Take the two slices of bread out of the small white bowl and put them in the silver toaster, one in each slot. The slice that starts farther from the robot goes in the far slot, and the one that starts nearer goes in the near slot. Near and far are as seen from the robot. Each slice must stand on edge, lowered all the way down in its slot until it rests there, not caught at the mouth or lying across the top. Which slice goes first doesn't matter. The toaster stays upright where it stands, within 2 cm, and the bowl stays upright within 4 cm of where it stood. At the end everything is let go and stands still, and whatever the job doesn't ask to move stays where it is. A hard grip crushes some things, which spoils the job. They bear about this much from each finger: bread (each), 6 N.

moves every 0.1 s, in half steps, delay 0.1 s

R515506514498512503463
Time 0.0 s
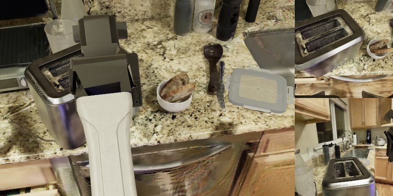C545 R480621364491570571599499514074

R528510527497524505463
R544518542495536508476
R553528555494544510500
R561540562490550513509
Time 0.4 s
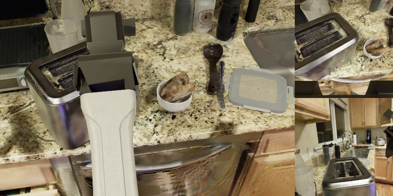C545 R484620367495569572600502505033

R562544563492554514500
R565540566493556515500
R566540567496558514500
R568540569499558516500
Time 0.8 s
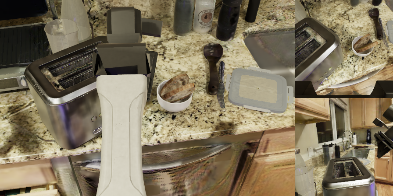C545 R493625375507571570598509481036

R571544568499560516500
R571548568501560517500
R571548571502560515500
R551540551503544511500
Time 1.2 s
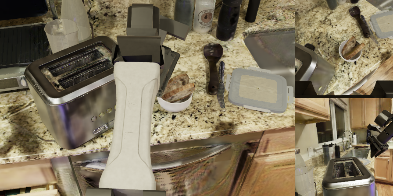C545 R503630385520572567588516456036

R551540551503544511500
R554544553504546512500
R549540547503538511500
R555552548500542512500
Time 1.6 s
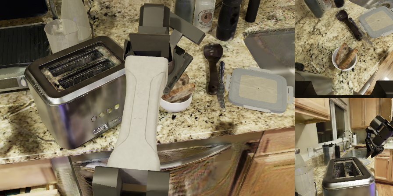C545 R509633392528571564577523441036

R555558551501544513500
R544546542501536510500
R546554540501538510500
R544554539501536510500
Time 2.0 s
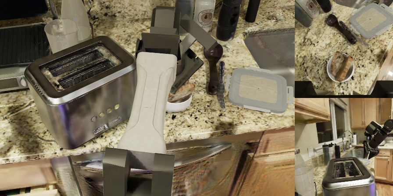C545 R515639398534572560565528429036

R543552541504536509500
R536546529500528507500
R532546525500524504500
R528542522500522504500
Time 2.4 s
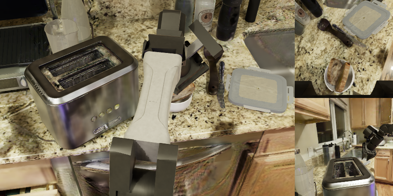C545 R520643403539573557554532422036

R527540524500522504500
R527544521498520503500
R524544518498518503500
R524544515496518502500
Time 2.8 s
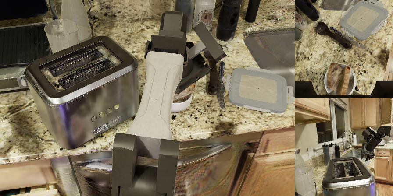C545 R521645405541572556548535420036

R524544515495518504500
R524548515495518504500
R521546511493514503500
R518540504494512501500
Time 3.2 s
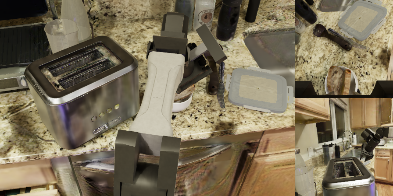C545 R523647407542572555544537418036

R517534503494510501500
R517534503493508500500
R515534502493508500500
R513534501493508500500
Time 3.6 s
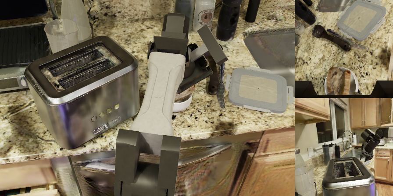C545 R523647408543572555542538418036

R512532500493506500500
R507522500496504500500
R504512498
R501506498
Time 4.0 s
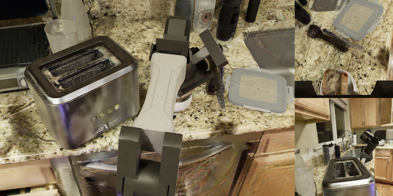C545 R525651408544573552540536416036

R499504497
R498504499
R498504499
R498504499
R498504499
R498504499
R499504497
hold
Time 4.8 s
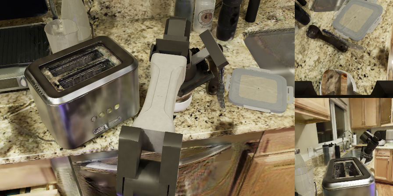C545 R525651408544573551539535415036

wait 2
R500496500
R498496499
R505508510
R513518517
R516526524502500501500
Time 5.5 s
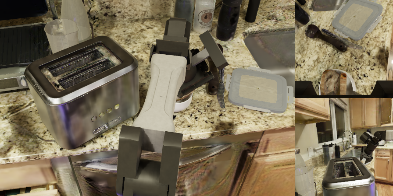C545 R525652408545573551539535415036

R517532525
R513530525502498501500
R508522521
R504516519
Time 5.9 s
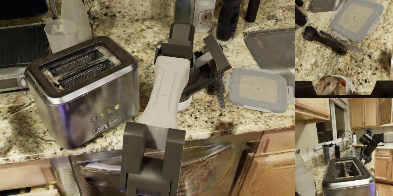C545 R528655411546573551538536415036

R503520518
R504528517
R504532517498494503500
R501524513498494503500
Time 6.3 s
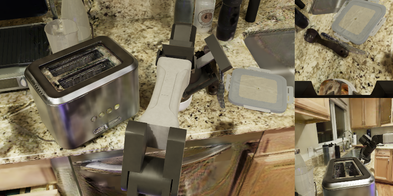C545 R530656413546572552537537415036

R496516510499494502500
R494510506499494502500
R491510506499494502500
R492512505496494502500
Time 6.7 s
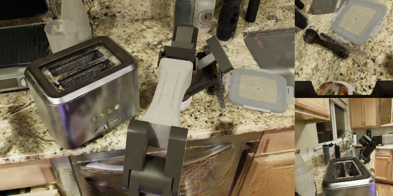C545 R531657414546572552537538415036

R492514502496494502500
R493512503496494502500
R494508501
R496504502
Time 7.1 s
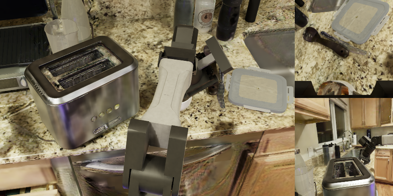C545 R530659414545572553538538416036

hold
hold
R500494500
R500492500
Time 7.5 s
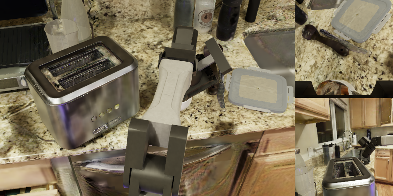C545 R530660414544573552539537416036

R500492500
R500492500
R500494500
hold
R500502496
R500502496
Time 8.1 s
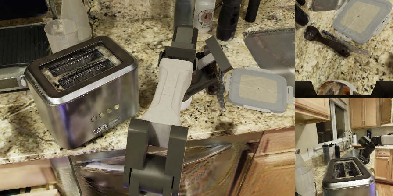C545 R530659415544572553539538416036

R500502496
R500502496498500499495
R500502496498500499495
R500502496498500499495
R499502497498500499495
R499502497498500499495
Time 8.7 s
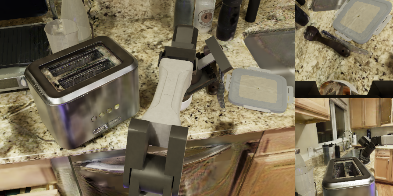C545 R530659415544572553539538416027

R500502496498500499495
R500502496500502500495
R499502497500502500495
R499502497500502500496
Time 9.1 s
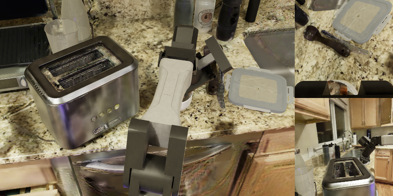C545 R530659415544573553540537416015

R502502497500502500495
R502502497
hold
hold
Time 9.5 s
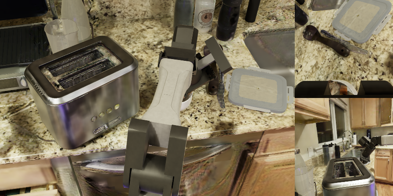C545 R530659414544573553539537416013

hold
R500496500
R502494501
R502494501
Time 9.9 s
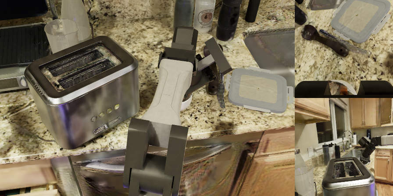C545 R530660414544573552539537415013

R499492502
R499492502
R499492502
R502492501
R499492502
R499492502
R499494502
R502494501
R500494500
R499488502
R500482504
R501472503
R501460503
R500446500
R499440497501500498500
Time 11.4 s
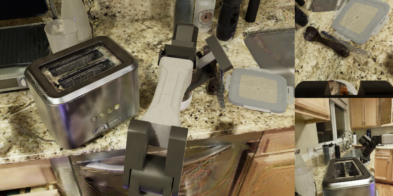C545 R530656414544572553539538416013

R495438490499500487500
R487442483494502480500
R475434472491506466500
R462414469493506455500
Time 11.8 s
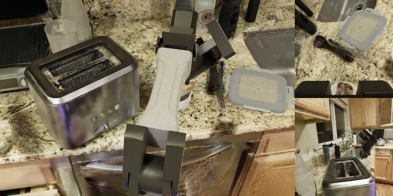C545 R530645414549568555539539417011

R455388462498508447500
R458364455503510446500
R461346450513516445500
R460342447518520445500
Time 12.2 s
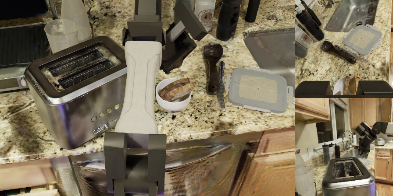C545 R519631412563554555546531417011

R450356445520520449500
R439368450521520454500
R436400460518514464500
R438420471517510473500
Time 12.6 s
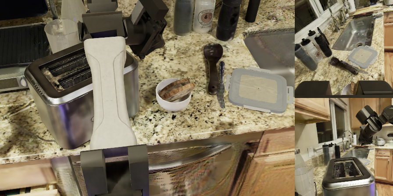C545 R507610405576532556549530418011

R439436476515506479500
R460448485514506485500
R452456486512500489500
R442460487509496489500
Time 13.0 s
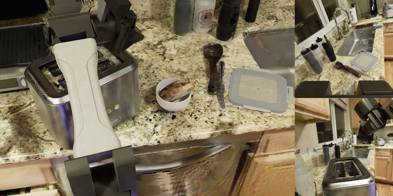C545 R496604402579521557551528419011

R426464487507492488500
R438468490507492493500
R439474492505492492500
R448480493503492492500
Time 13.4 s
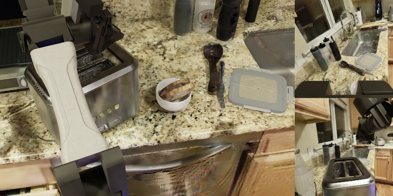C545 R484602400576517562557527423011

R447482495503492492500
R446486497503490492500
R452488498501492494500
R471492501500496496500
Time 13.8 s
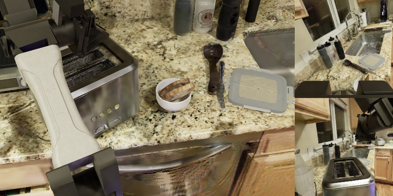C545 R476601399574515566562526426011

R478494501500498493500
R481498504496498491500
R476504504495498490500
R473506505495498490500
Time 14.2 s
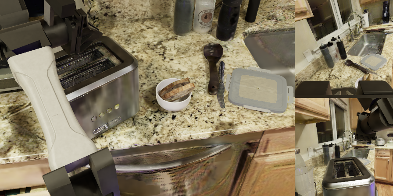C545 R473600398573513567564524427011

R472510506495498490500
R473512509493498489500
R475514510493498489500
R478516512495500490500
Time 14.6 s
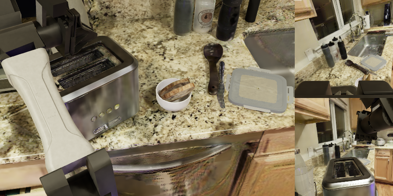C545 R471599397572512568565521427011

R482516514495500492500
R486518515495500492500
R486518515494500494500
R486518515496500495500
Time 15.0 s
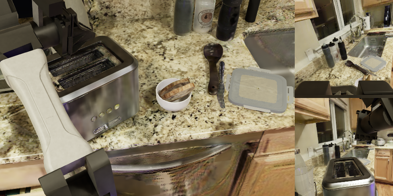C545 R470599397572511568566520427011

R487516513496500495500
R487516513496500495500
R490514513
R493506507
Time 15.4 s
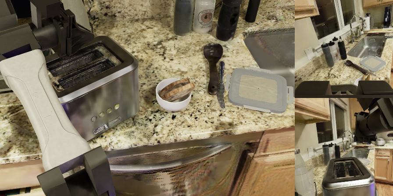C545 R469601398572511568566517427011

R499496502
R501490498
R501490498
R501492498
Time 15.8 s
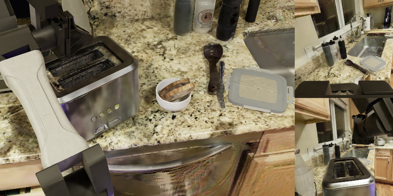C545 R468602399573511568566516427011

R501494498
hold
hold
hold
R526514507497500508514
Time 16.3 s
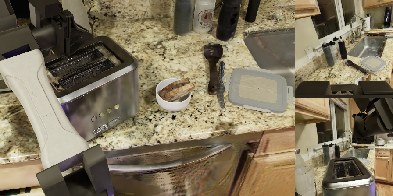C545 R468601399573511568566517427011

R552530516492500516514
R561538519492498521507
R577550520489500526500
R574560518486498529500
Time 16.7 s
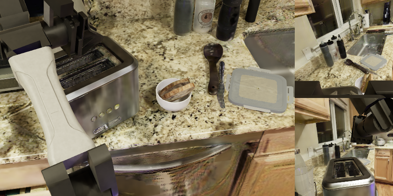C545 R475603402573515567563522426025

R567568514484496533500
R566574511483498534500
R567574506484500537500
R566578504484502537500
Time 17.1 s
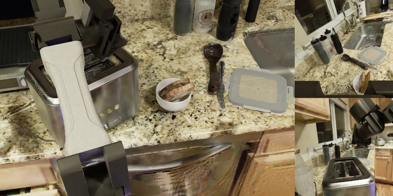C545 R487610406572526564558528423025

R543566499485500531500
R540574499484502530500
R541582502483504532500
R551594506482506536500
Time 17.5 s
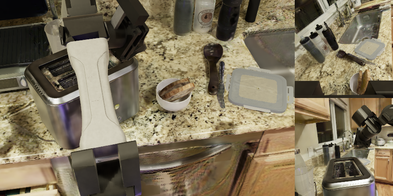C545 R497615408570537561550535421025

R542586505482506529500
R541594507481506531500
R535600508482508533500
R539604510484508537500
